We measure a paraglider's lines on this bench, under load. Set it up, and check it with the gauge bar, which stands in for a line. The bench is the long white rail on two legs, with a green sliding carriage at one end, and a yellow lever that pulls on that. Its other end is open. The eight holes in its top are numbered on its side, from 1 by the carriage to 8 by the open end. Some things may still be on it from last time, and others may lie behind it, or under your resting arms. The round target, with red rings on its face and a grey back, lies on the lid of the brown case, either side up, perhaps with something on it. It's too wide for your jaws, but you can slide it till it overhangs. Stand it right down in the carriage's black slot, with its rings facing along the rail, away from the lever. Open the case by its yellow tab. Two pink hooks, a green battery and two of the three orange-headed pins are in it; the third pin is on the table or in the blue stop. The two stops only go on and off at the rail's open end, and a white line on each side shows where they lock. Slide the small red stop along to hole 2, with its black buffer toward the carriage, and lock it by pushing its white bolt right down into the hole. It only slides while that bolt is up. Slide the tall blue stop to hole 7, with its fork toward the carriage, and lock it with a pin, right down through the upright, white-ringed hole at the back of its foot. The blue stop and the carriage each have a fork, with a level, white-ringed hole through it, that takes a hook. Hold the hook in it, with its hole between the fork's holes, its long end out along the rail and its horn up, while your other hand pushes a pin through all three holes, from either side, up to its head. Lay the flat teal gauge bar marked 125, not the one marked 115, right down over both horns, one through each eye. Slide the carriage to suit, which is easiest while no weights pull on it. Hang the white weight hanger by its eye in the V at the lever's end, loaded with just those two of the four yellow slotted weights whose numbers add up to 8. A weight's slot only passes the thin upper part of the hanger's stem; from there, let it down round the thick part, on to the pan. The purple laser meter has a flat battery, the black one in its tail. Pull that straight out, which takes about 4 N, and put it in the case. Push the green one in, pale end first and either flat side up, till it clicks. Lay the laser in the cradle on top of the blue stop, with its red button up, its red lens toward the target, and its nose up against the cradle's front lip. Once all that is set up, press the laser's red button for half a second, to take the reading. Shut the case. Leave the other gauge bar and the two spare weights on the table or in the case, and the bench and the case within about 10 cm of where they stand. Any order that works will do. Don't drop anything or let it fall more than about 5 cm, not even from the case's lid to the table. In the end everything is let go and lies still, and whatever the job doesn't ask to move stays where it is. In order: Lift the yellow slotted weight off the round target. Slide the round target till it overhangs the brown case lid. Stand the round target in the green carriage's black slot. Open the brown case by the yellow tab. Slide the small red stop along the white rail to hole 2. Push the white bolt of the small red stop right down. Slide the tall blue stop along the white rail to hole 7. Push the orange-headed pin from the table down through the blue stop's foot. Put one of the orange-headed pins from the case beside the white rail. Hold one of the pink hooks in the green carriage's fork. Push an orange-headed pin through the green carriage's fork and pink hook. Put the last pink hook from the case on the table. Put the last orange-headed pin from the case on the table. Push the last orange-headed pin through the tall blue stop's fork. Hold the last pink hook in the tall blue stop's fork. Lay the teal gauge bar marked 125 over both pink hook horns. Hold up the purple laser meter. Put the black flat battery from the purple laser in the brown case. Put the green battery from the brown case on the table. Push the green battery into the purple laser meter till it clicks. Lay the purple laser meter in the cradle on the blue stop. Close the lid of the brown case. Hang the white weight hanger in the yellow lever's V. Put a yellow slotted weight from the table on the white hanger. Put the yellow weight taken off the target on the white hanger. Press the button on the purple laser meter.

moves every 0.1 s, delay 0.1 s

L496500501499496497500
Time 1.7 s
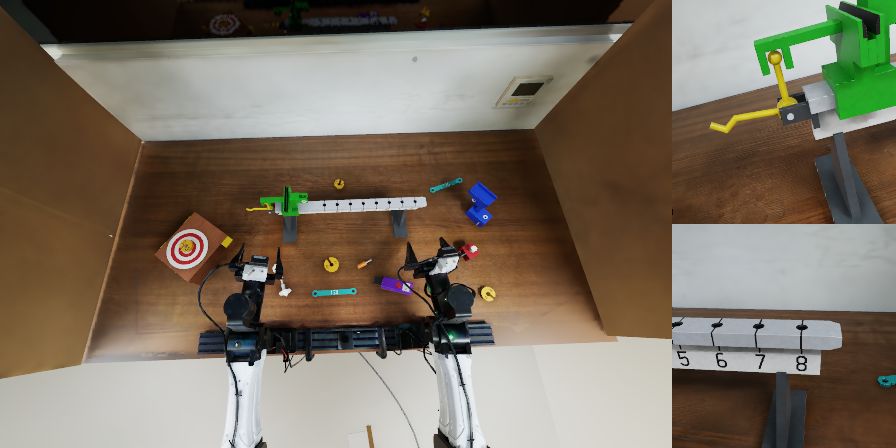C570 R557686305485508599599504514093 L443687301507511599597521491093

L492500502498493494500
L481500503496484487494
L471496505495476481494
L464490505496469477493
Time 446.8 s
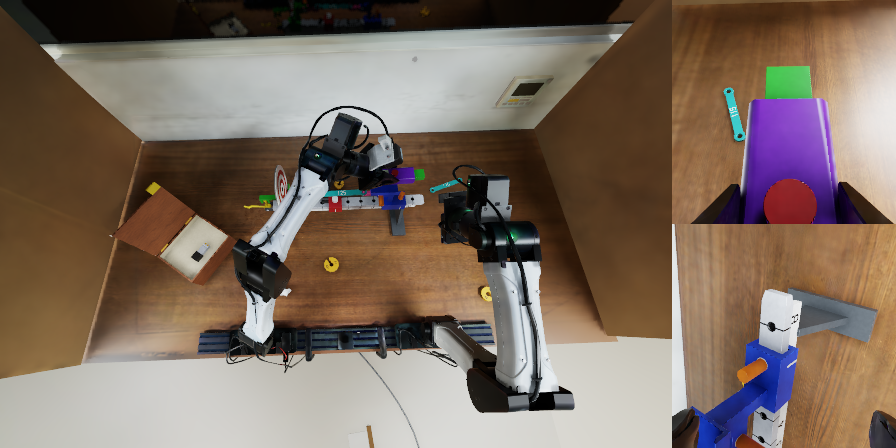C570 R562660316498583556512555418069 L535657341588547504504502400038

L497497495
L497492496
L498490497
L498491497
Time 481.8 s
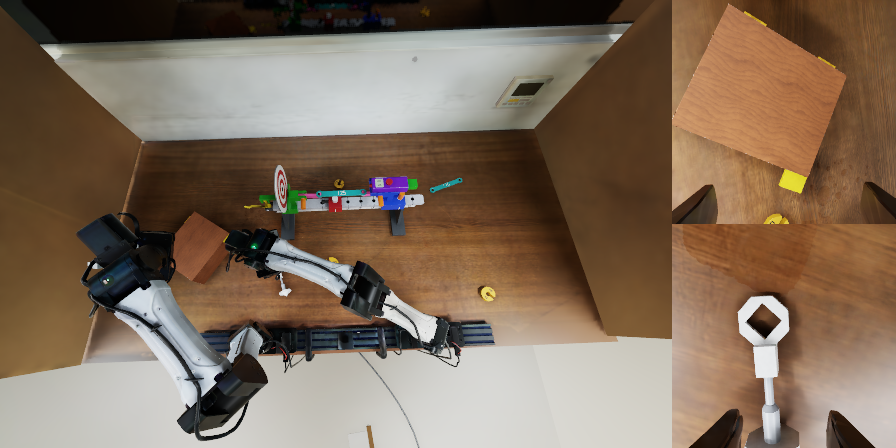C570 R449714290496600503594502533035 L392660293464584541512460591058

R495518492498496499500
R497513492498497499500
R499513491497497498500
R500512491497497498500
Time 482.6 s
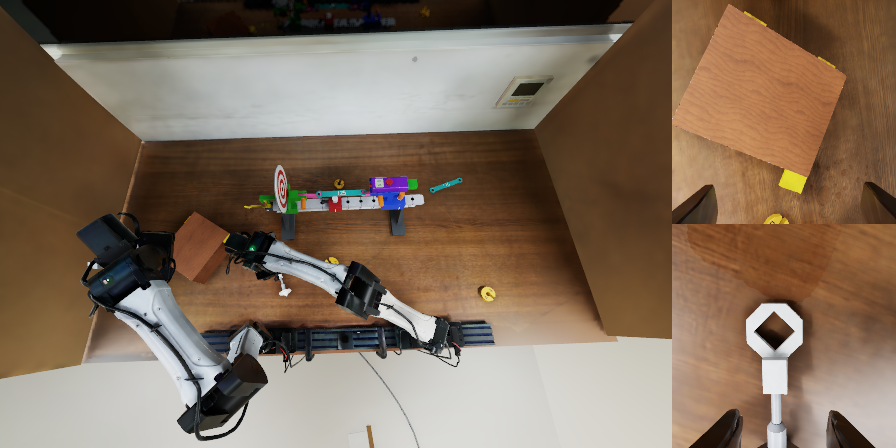C570 R448716290496600502593503535035 L392660293464584541512460591058

R500506497
R500503500
hold
hold
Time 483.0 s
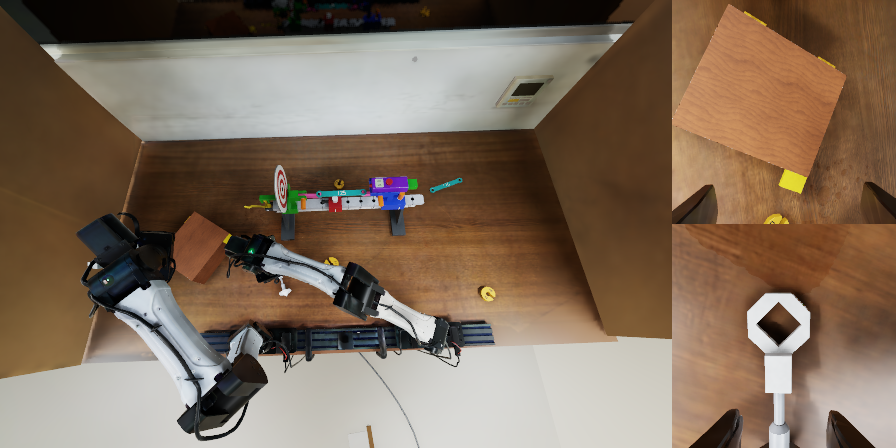C570 R448718288497600501593503537035 L392660293464584541512460591058

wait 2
R499509501
R499517501
R500519500
R502518499
R501514500
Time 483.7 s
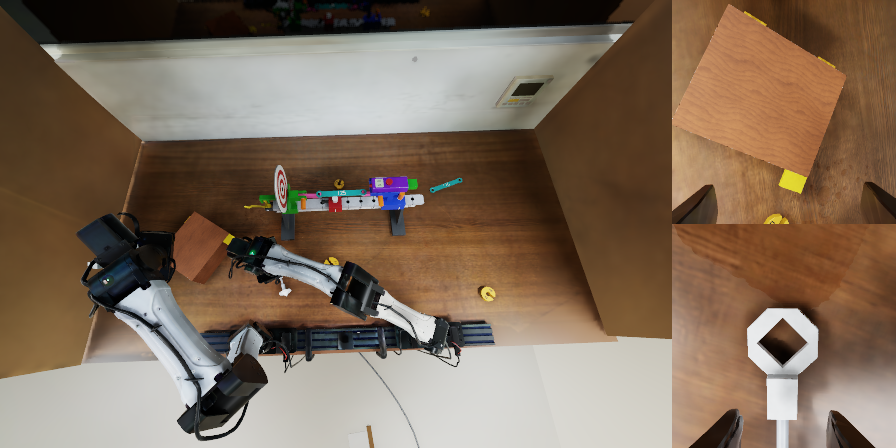C570 R447724289496600501593503537035 L392660293464584541512460591058

R501512500
R500507500
R501507500
R500508500
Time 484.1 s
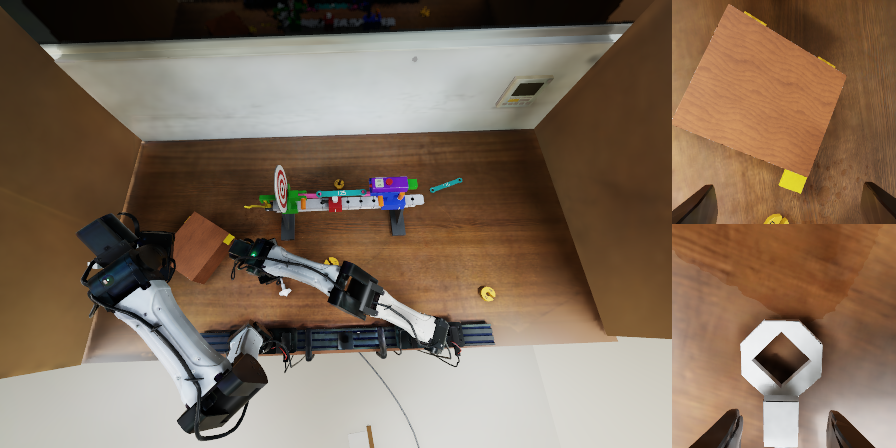C570 R447727288497600501593503537035 L392660293464584541512460591058

R501509500
R501509500
R501508500
R501505500
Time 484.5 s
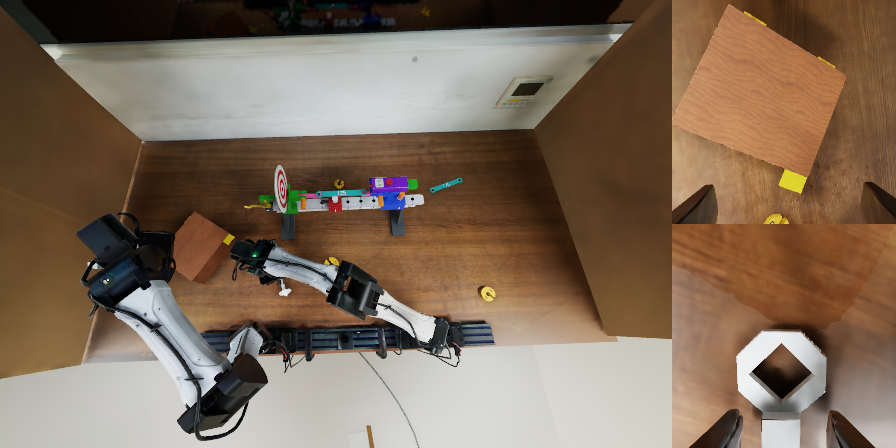C570 R447729288497600501593503537035 L392660293464584541512460591058

R501503500
hold
hold
hold
R500501500500500500472
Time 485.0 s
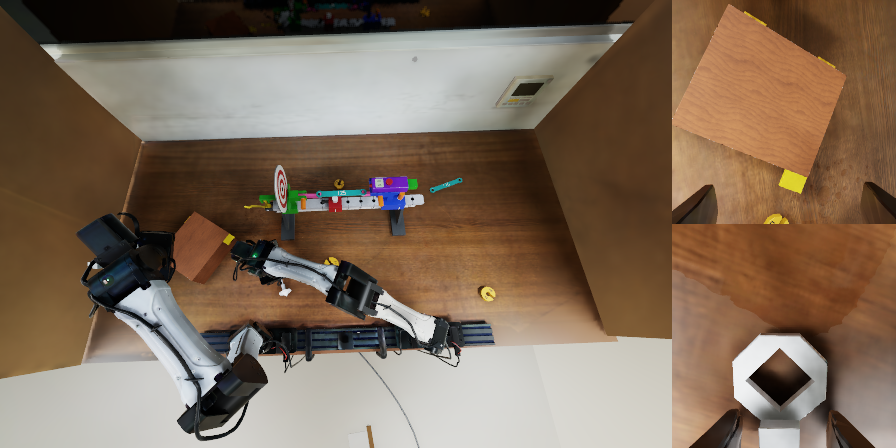C570 R447730288497600501593503537034 L392660293464584541512460591058

R500501500500500500472
R503501501500500498488
R504501502501500498493
R503501502501500499493
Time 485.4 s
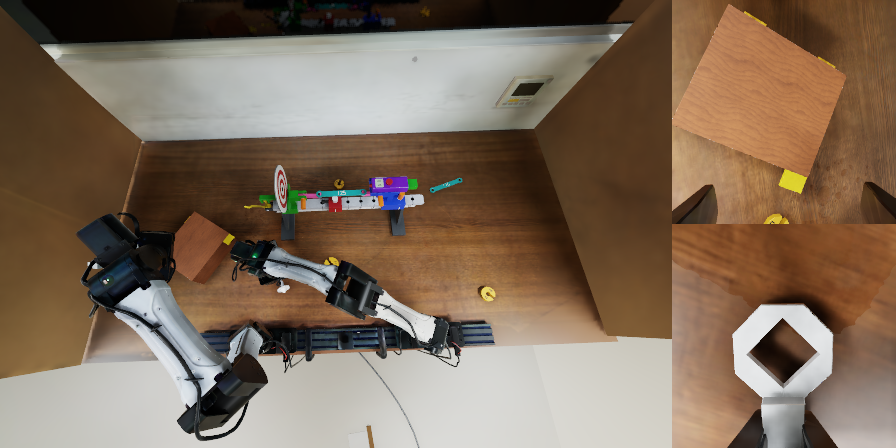C570 R446730288495600500593505537014 L392660293464584541512460591058

R503501502501500499493
R504501502
R504501501
R504501501
R504501502
R504501502
R504501501
R504501502
R504501501
R504495502 L505500503499506500500
R504489501 L509500507498511500500
R508475504505496501490 L519501514496523502500
R512460507509493504490 L528502521495533503500
R518451511514488509490 L535502524495541504500
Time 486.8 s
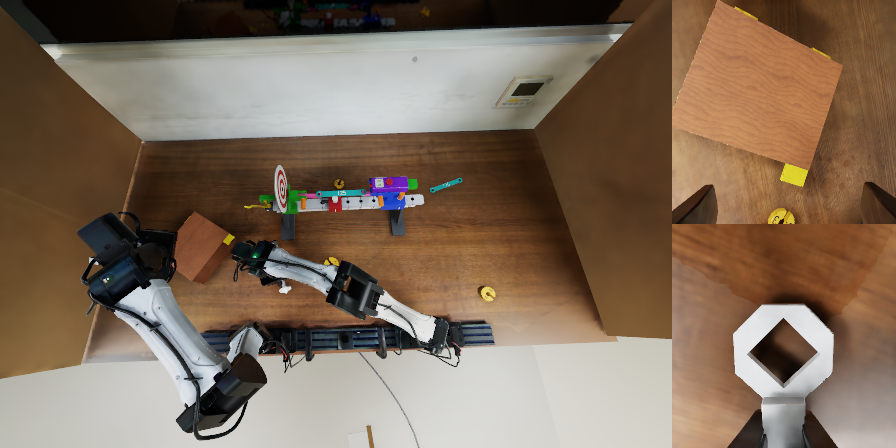C570 R449730287498600500592502539014 L394660295468584543521462590058

R518441517519485514490 L538501524496544504500
R522433520522482517490 L540499523497546505500
R526433522525480517490 L541498522498547506500
R531435522527477516490 L542498520500547507500
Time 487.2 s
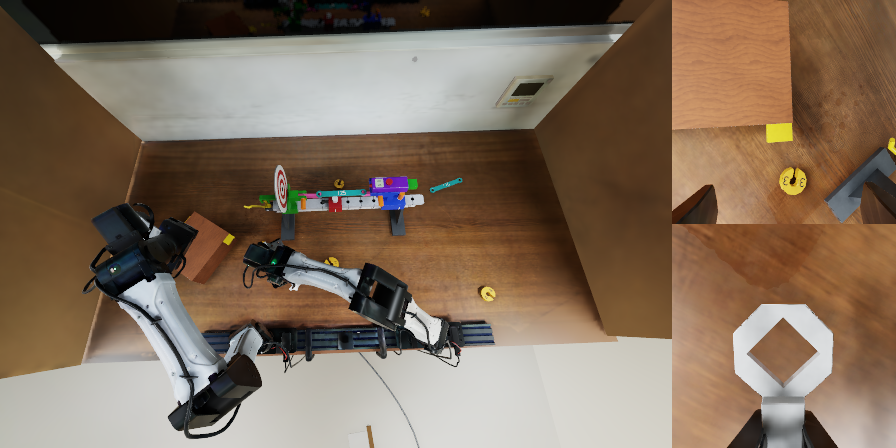C570 R456719289484598515584506553014 L404661301484585550557467575058

R536436523528476515490 L543498518501547507500
R538436523529475515490 L544497516503547507500
R537436522530474515490 L544496515504548506500
R537437520531473515490 L545495513506547506500
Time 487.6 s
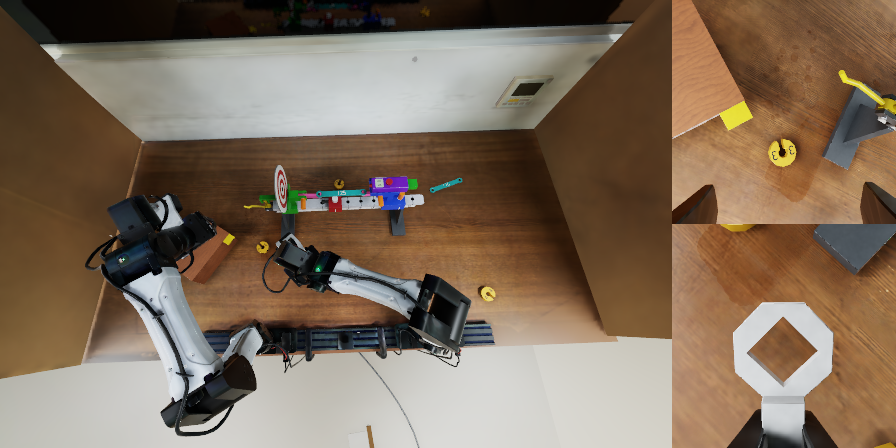C570 R467704294460585533568504573014 L416661306502584554586471543058

R536440516530472514490 L546494512508547506500
R535441512529471514490 L547493509509547506495
R533442509529470514490 L547492508510547506495
R532442506529469515490 L547491506512547506500
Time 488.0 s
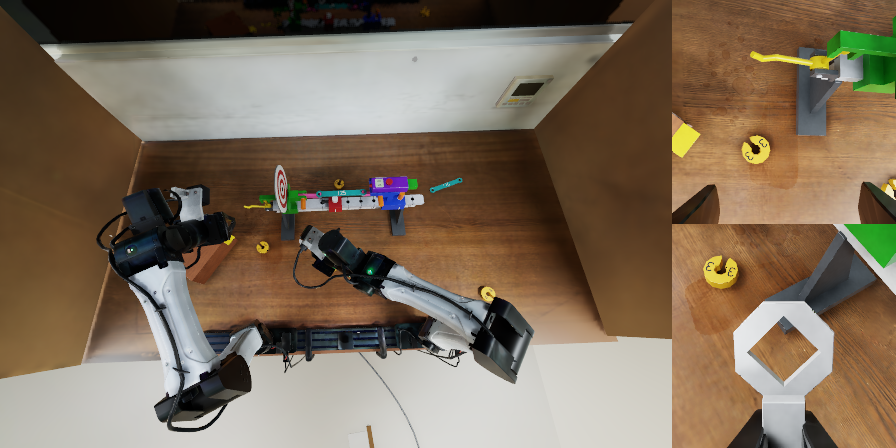C570 R482686303436562545548487587014 L429659309524582553597476494054

R530442502530468515490 L548491504514546505500
R529441499530466516490 L548490501515546505500
R528441496530465516490 L548489500516545504500
R520450491525468514490 L547488498518545503500
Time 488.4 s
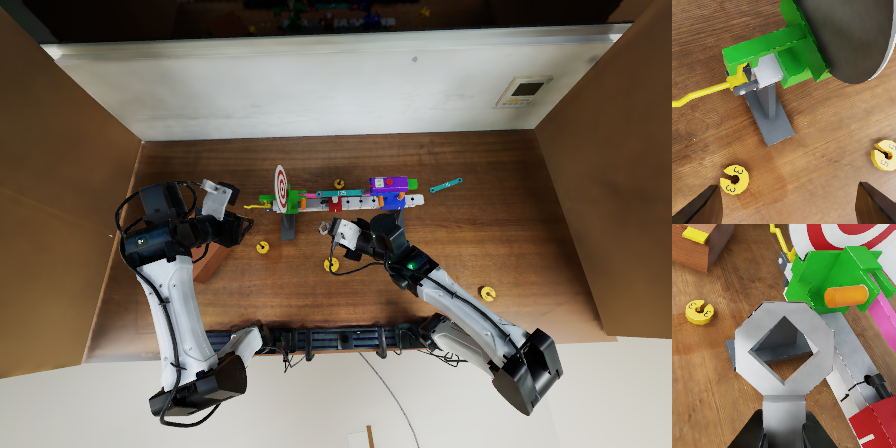C570 R495672310418539542531467589014 L441657311541577548586485451054

R513459485521472511490 L547487496519544502500
R504471482514480508490 L547486494520544501500
R501477484509486506490 L547485493521544500500
R500482487506491504490 L545484491523543499500
